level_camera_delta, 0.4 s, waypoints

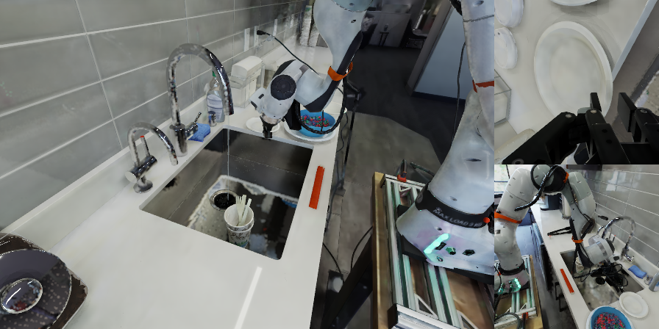R 101 469 877, -3 73 68, 4 68 -73, 25. Camera 685, 3 60 80, 100 -6 0

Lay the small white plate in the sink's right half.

R501530524500500500499
